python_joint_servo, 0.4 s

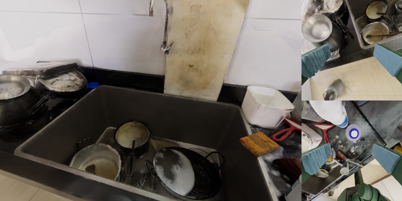R joints 85 52 -81 -71 140 106 57, 373 -634 611, 0 0 -100, -87 -49 0, 82. L joints -23 34 -47 -125 -108 124 -33, 419 466 553, 55 0 -83, -52 -78 -34, 86. Torso joints 539. Base. Camera 136 -2 760, 83 0 -56, 0 -100 1
right.servo_j([1.485, 0.912, -1.406, -1.247, 2.447, 1.843, 0.987])
right.gripper.move(0.082)
left.servo_j([-0.393, 0.586, -0.818, -2.177, -1.890, 2.160, -0.572])
left.gripper.move(0.086)
torso.move(0.539)
base.move(0.000, 0.000, 0.000)

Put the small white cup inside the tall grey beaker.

right.servo_j([1.497, 0.940, -1.391, -1.252, 2.469, 1.860, 1.007])
base.move(0.000, 0.000, -0.001)
